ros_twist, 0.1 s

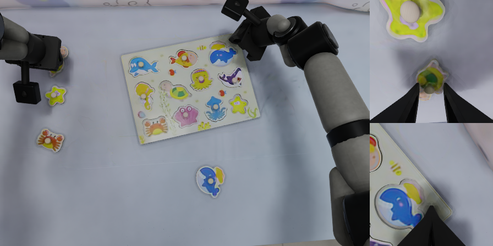R 580 -227 19, 26 44 -86, 87 -50 1, 0. L 541 212 18, 16 -2 -99, 16 99 0, 32. Camera 292 -55 620, 14 -6 -99, -5 -100 6

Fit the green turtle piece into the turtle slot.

right_twist: {linear: {x: 0.000, y: 0.000, z: 0.000}, angular: {x: 0.00, y: 0.00, z: 0.00}}
right_gripper: {position: 0.000}
left_twist: {linear: {x: -0.001, y: -0.015, z: 0.004}, angular: {x: 0.00, y: 0.00, z: 0.00}}
left_gripper: {position: 0.032}
